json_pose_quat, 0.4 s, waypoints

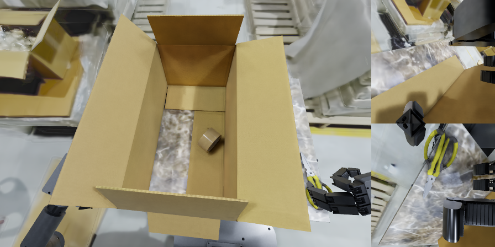R 336 -300 99, 25 7 -97, -11 -99 -10, 109, tips -59 -34 151, -95 -158 147, -70 -178 144, -6 -90 64. L 367 430 183, 30 2 -95, 95 -1 30, 129, tips -62 47 147, -94 192 126, -74 219 119, -11 105 32. Camera 268 139 723, 40 9 -91, 7 -100 -7
{"right": {"position": [0.336, -0.300, 0.099], "rotation": [0.042, -0.990, 0.060, -0.124], "gripper": 0.109, "thumb": [-0.059, -0.034, 0.151], "index": [-0.095, -0.158, 0.147], "middle": [-0.070, -0.178, 0.144], "ring": [-0.006, -0.090, 0.064]}, "left": {"position": [0.367, 0.430, 0.183], "rotation": [0.100, 0.701, 0.696, 0.118], "gripper": 0.129, "thumb": [-0.062, 0.047, 0.147], "index": [-0.094, 0.192, 0.126], "middle": [-0.074, 0.219, 0.119], "ring": [-0.011, 0.105, 0.032]}}

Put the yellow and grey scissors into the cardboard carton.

{"right": {"position": [0.329, -0.294, 0.030], "rotation": [0.042, -0.988, 0.087, -0.121], "gripper": 0.114, "index": [-0.094, -0.157, 0.147], "middle": [-0.070, -0.177, 0.144]}, "left": {"position": [0.367, 0.430, 0.182], "index": [-0.095, 0.192, 0.126]}}
